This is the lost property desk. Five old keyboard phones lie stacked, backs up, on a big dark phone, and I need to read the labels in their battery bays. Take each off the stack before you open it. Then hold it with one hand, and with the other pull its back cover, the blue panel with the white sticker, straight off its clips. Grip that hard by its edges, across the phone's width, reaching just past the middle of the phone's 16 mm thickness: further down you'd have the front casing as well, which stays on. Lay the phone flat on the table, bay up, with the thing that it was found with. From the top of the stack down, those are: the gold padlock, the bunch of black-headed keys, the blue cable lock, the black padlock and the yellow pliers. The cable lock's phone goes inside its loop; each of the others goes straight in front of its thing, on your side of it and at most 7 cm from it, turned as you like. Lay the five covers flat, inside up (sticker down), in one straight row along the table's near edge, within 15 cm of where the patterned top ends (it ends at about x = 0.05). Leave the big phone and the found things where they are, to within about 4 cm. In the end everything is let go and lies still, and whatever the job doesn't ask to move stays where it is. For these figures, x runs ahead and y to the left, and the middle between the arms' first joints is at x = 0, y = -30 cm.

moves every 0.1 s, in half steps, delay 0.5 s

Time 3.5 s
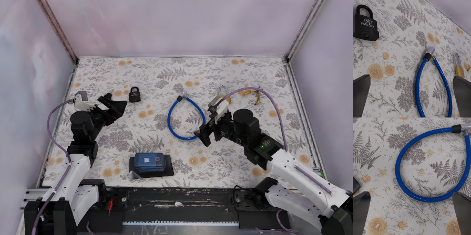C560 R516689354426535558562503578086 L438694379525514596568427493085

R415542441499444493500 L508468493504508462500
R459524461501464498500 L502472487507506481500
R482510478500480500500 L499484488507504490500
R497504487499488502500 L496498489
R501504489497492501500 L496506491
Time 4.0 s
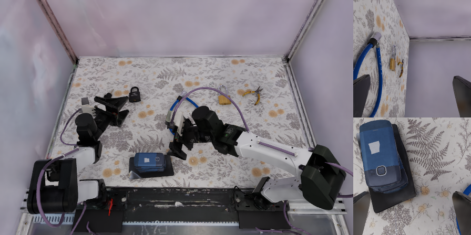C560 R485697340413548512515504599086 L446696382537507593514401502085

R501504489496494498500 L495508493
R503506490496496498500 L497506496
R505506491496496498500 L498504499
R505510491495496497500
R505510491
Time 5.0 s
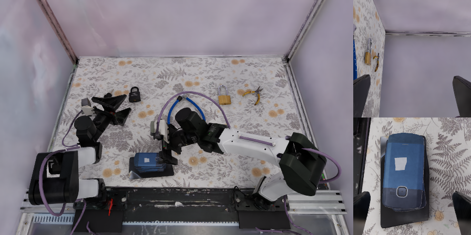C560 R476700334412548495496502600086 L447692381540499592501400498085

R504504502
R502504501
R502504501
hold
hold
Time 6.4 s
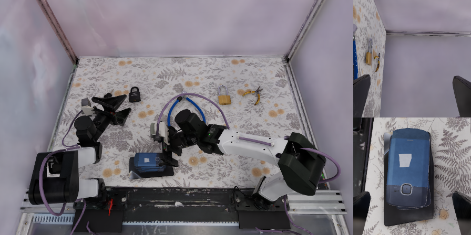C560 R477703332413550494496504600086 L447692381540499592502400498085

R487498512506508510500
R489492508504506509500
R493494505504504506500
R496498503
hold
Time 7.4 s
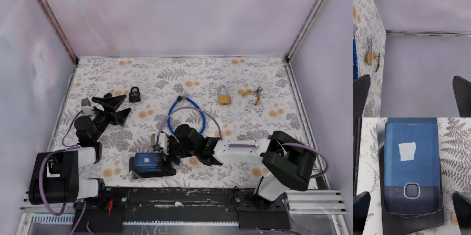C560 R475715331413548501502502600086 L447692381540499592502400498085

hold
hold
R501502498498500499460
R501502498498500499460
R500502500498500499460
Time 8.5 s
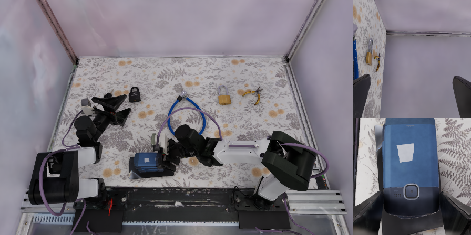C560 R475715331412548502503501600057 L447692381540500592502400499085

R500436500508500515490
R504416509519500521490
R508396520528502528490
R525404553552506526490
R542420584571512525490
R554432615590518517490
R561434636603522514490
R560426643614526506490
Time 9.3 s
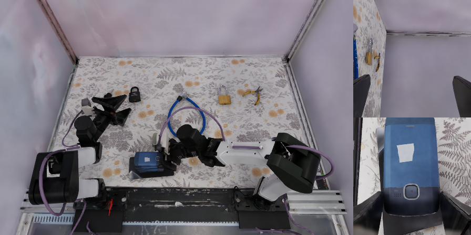C560 R476711331411545503504499600057 L447692381540500592502400499085

R562416643618526502490
R563408642620530494490
R566404644623532488490
R570412645619538477490 L520500497500502500500
R574420641616542469490 L537502494500504500500
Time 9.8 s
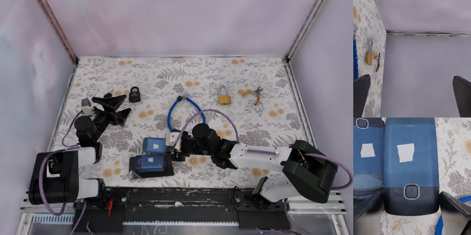C560 R486706343410536523510465593057 L447692381540500592502400499085

R573418629608542465490 L585504487499512502500
R569410616600540466490 L625508483497516501500
R551410584579530477490 L650510479497516501500
R534412557560522488490 L653508486499512502500
R516414535543512499490 L648498496503506499500
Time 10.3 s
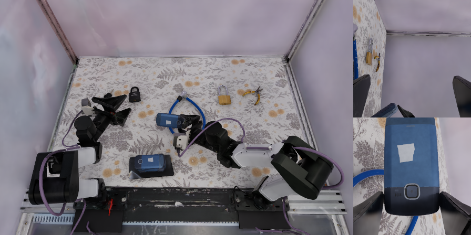C560 R497702365419523554513417554057 L447692381540500592502400499085

R508420524533508506490 L644482504508504497500
R507432522525506508490 L625470519512500495500
R507438522521508508490 L606464529513498493500
R507444522518508509490 L575460547513494491500
R506448519516506508490 L554462557513492491500
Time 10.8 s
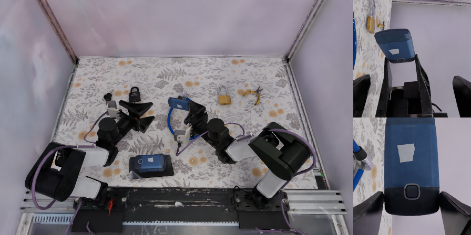C560 R506701379433514573497401517057 L475698374556506583504400504085

R504460513512504506490 L541464552512494490500
R502476505507502504490 L537466546512496490500
R500490500 L531464532512498490500
R499496497 L526464524511498492500
R497498496 L517466515509498491500
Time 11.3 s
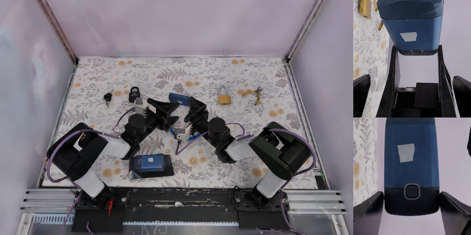C560 R507696381434508575498400508057 L497700377560507580507400504085

R497498496 L513466509509498491500
L511470505508498493500
L511470505508498493500
L512470504508498493500
L512470504508500493500
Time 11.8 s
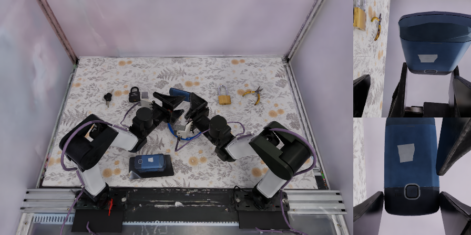C560 R507692383436503576500400504057 L502700384559505581506400502085

L510472503508500493500
L506480501505500494500
L505490498
R500504500 L504496497
R500504500
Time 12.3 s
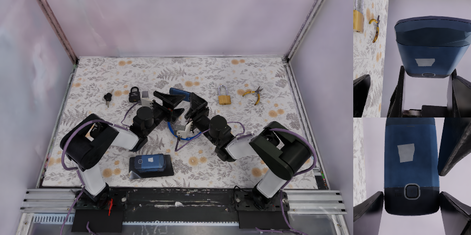C560 R507692383436503576500400504057 L503699385558504581505400502085

R500504500
R500504500
R500504500
hold
hold
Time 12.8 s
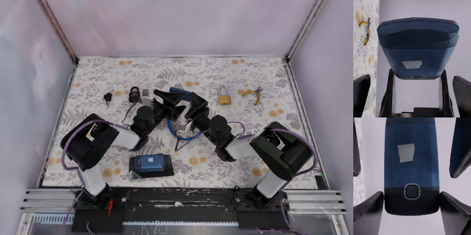C560 R507692383436502576501400503057 L504695385558500581502400498085

hold
hold
L501502503
L502500505
L505500512
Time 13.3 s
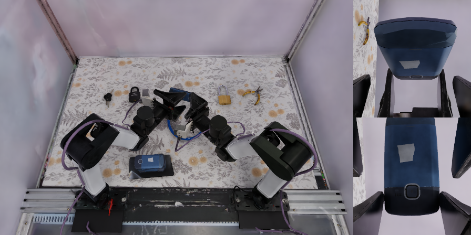C560 R507692383436503576500400504057 L504695385558500581502400498085

L507502517
L506506514499500502500
L504510511
L500514504
L498512504
L498512504
L498512504
L498512504
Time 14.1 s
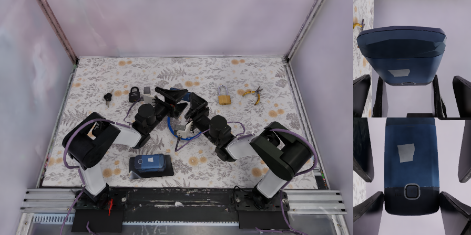C560 R507692383436503576500400504057 L505693387558498581500400497085

L497510501
L497506501
L497504501
hold
hold
hold
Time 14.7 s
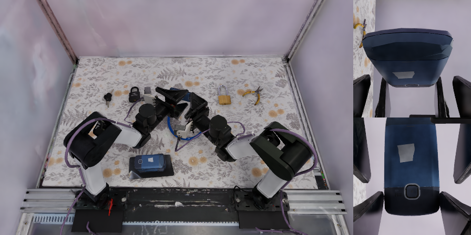C560 R507692383436503576500400504057 L506694387558498581501400497085

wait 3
L500500500500500500460
L500500500500500500460
L500498500500500500460
L500502500500500500460
L500502500500500500460
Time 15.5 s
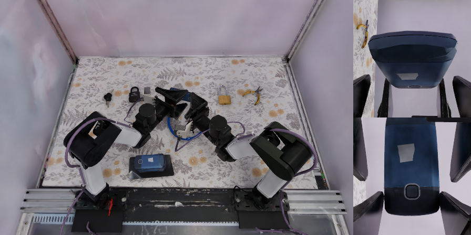C560 R507692383436503576500400504057 L505695388558499582502400498085

L500502500500500500460
R501498503 L498502499
R503498504 L497500496
R507498508 L495502493
R508498511 L492502489
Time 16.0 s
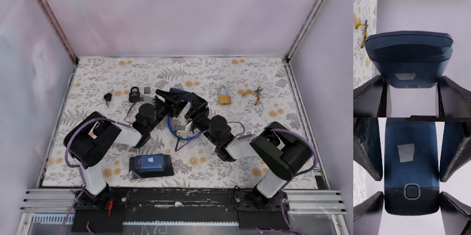C560 R507692383436503577500400504057 L505695388558499582501400498058

R510498516 L488502485
R514498521498500504490 L485502481503500499490
R516498522491502504490 L486500479505500498490
R520496523487504507490 L488500480508502497490
R521492524481508511490 L490494484511502496490
R526490524478512511490 L496492487516502495490
R522494518479510510490 L498494490513502496490
R508504506481506506490 L497494492512500495490
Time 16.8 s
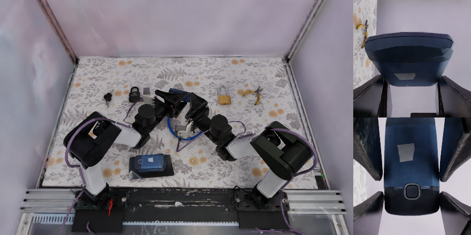C560 R507693383433504574500400505057 L504695387558499582501400498058

R505516503483502503490 L497488492509500496490
R505518503487502500490 L497484492509500496490
R504512502491502500490 L497488492506500496490
R503504504495502502490 L497492492506500496490
R503500504 L499494493
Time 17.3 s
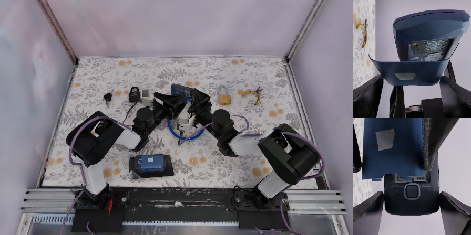C560 R509690385434505575506401512057 L504697386558496581501400494058

R503498504 L500496496
R503496504
R504498502
hold
L501504498
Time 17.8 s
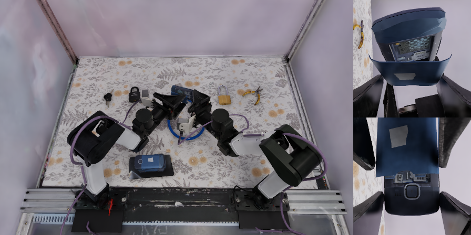C560 R509692385435510575506402518057 L503695385558492581499400491058

L501504498
L500504500
hold
hold
R505502503498500499490 L497502496501502503490
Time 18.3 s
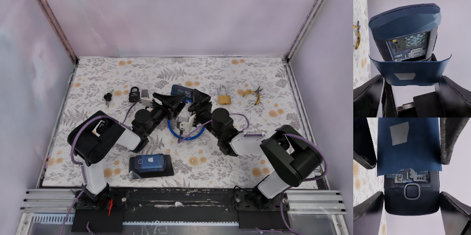C560 R510692386435510575507402519057 L503694385558490581498401489058

R511506505496500500490 L496502491
R537522507478502513490 L491504473513512518490
R558536505460502525490 L491500455524522532490
R580556493440506539490 L493490443544536547490
R588578477424506549490 L494474441558544554490
R584602458409506555490 L499474444569552558490
R579618446401506558490 L506488440574554562490
R575624437398510560490 L507502438577558561490
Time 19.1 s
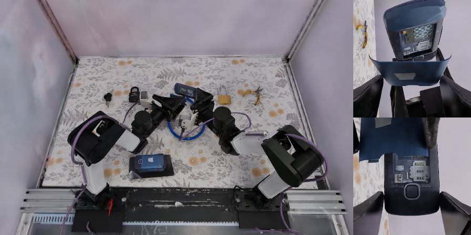C560 R514692388437511577510403522057 L502698383559493580503401489058

R570624432396514559490 L507502438581558557490
R569626430397520562490 L506494440587560549490
R568624427399526563490 L504486444593560543490
R560626430408532561490 L504480444596560535490
R550628433416538559490 L501480445599560530490
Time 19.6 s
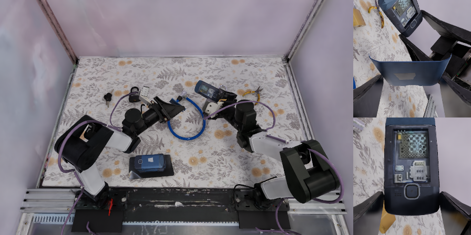C560 R536696390443520580543425550057 L500696375579491561526415455058

R520626443437526544490 L499480448595558521490
R499626448451516531490 L498482454588554516490
R483604458469504520490 L496484469564540510490
R482574473485498512490 L496484478544528507490
R483548485494496508490 L495482488526518502490
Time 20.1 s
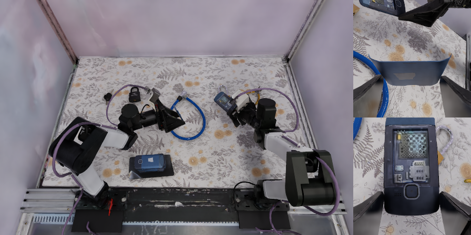C560 R556711385451539578576475560057 L501698366596495528523456413058

R484534487497494505490 L494478495513510500490
R486528484497494505490 L496478500507506499490
R486526479495492504490 L494478504
R486530475491492504490 L494478504
R484530474491492504490 L495478504
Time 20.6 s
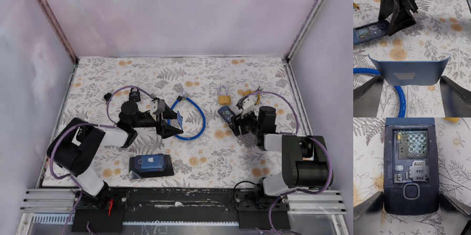C560 R560728381454550574585500553057 L502698359600497501501496400058

R485532472489492504490 L496480503
R486528475491492504490 L497486501
R488518483494494504490
R492506494 L498504499
R495500497 L500504500
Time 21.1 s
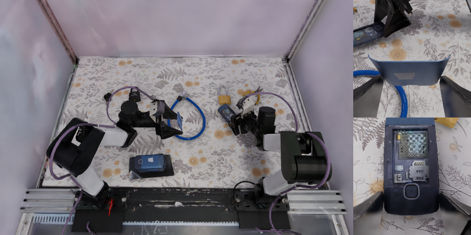C560 R560729382454547575585499552057 L502697359600498498498501400058

hold
hold
R502492501503500499529
R502484501505500498529
R502462501514500498527
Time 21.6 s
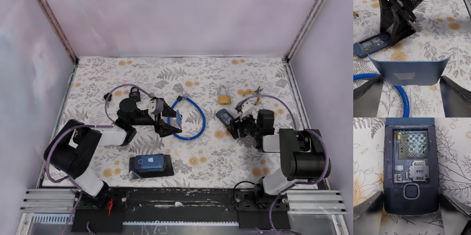C560 R558732379451549572584503555057 L501695359600497497497502400058

R502442501521500499500
R489422495528496503500
R475414492529490508500
R441408475526476520500
R413404463523462530500
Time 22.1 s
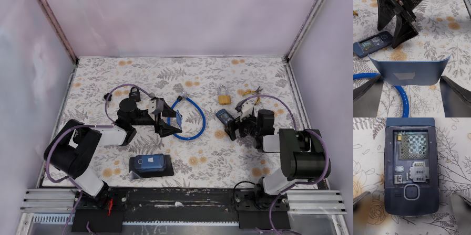C560 R558732379451548572583503555084 L501695359600497497497501400058

R385396448519446537500
R371392441518436540500
R368388437513432540500
R368384437512428538500
R371374441512428533500
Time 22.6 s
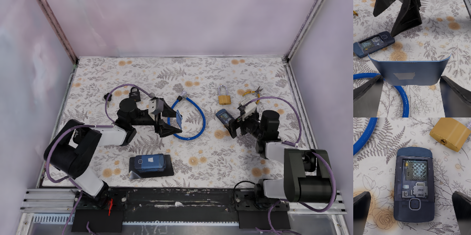C560 R554716377444532577580495560085 L501695359600497497497501400058

R373364449514428530500
R388390459509436522500
R402420468502444514500
R422456481496458507500
R435476492492468503500
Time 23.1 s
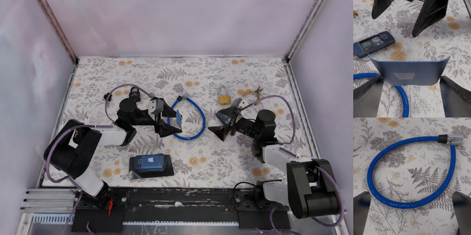C560 R530698367413508549550503587085 L501695359600497497497501400058

R448488501493478501500
R455494504491484500500
R467494508494490499500
R474492507494494499500
R484492510
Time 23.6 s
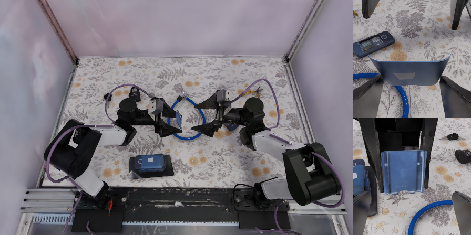C560 R510682359401495511511500599085 L501695359600497497497501400058

R488492510
R490494511
R492494512496504500500
R492494512496504500500
R492494512496504500500
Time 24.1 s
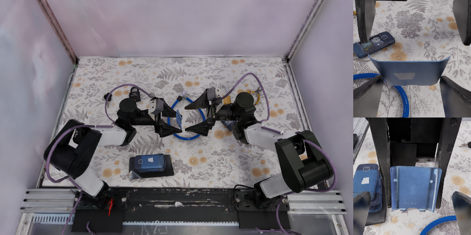C560 R503682358400495499499502600085 L501695359600497497497501400058

R492496512496504500500
R495498511496504500500
R497504510494504499500
R501506507496504498500
R500504504
hold
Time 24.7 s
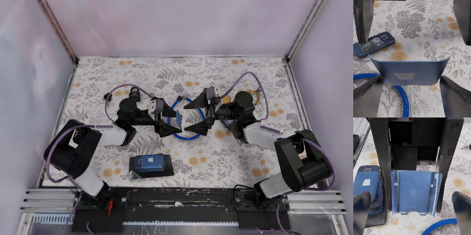C560 R502681358400495498498502600085 L501695359600497497497501400058

hold
hold
R501496498
R501496498
R501496498
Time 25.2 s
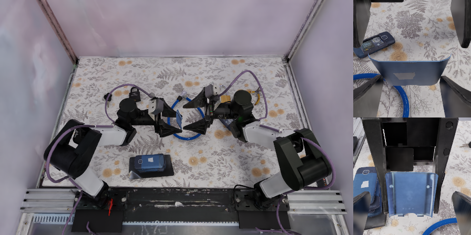C560 R502682360400496500500505600085 L501695359600497497497501400058

R501496498
R501496498
R501496498
R496496498
R492498498499500502500
R481500497496500503500
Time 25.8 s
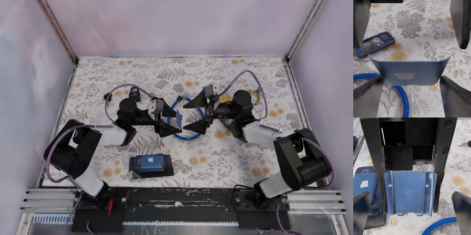C560 R502682360400496500500505600085 L501695359600497497497501400058

R472504497495500502500
R472504502494502504500
R477508506492502503500
R487508509493504501500
R494504508495504502500
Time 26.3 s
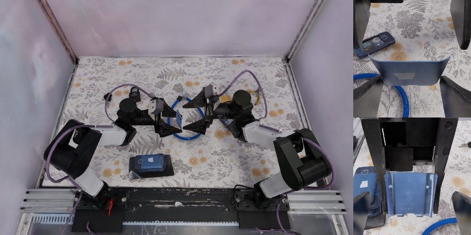C560 R501682360400496500500504600085 L501695359600497497497501400058

R496502507
R497502505
R498504504
R498504504
R498504504
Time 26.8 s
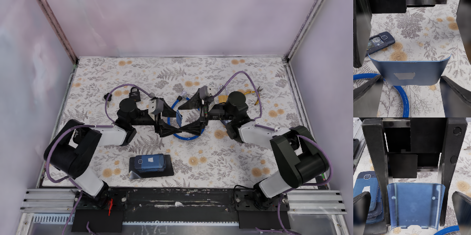C560 R497682359400495499499506600085 L501695359600497497497501400058

R499504502
hold
hold
hold
hold
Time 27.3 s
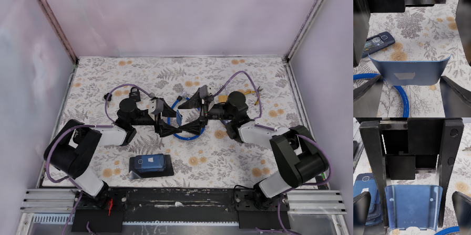C560 R497682359400494500500506600085 L501695359600497497497501400058

hold
R500504500500500500460
R500502500500500500460
R501504498500500500460
R501502498500500500460
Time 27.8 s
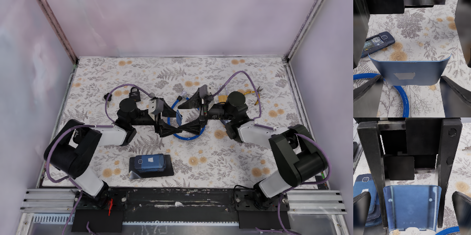C560 R497682360400494501500507600085 L501695359600497497497501400058

R501502498500500500460
R501504498500500500460
L497502501500500500528
L496500500500500500528
R504504497 L478500500500500500526
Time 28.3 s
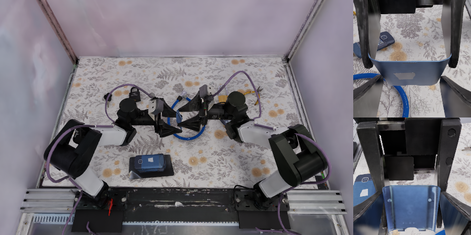C560 R497682360400494501500507600058 L501695359600497497497501400058

R508504497 L462500501
R530514493499508493490 L437502497501496503500
R553520489501516489490 L422502490502494505500
R590540476506536474490 L421500469506490514500
R622548472515554461490 L427504454507488522500
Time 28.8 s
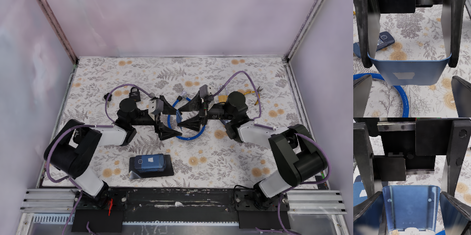C560 R497682360400493501500506600058 L501695359600497497497501400083

R642568467516562441490 L430518444504488531500
R650592464511564425490 L430540444499486538500
R658622463497556409490 L427560445492486543500
R668654455483548397490 L425572444485486546500
R678662445469534388490 L423570440485490546500
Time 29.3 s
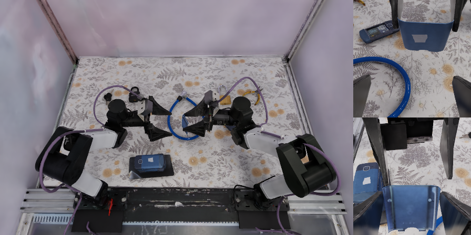C560 R504685356400499509509506599058 L491695358600500502502502400084

R684646434467518384490 L423560440486494545500
R680620423461494391490 L423548439488502541500
R673606415455476399490 L424544432487508538500
R664600411445456414490 L424550428485514535500
R653590407441442427490 L426554420485518530500
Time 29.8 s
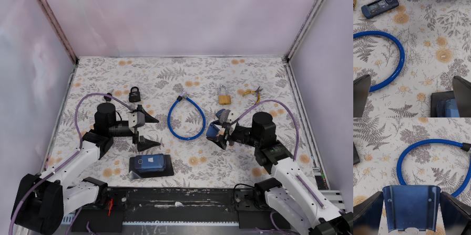C560 R529694350416531545541483590058 L479696349598517509508509401084

R620576418448438449490 L436556423484522523500
R590566433458440468490 L446552425485522517500
R549550457477452484490 L467534441491520509500
R523544473489468495490 L481518457496514503500
R505536478496482500490 L493504470498510499500
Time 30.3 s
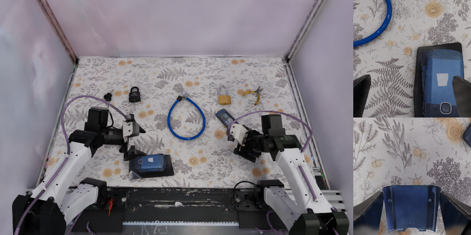C560 R561718342454583531533484593058 L466702341592539509506507400084

R498530481496490503490 L496502478496506498500
R497518487495494504490 L497500480494502499500
R497510487495498504490 L497500480492500498500
R497504485495498504490 L497498483492500498500
R496500482495500506490 L497498483492500498500
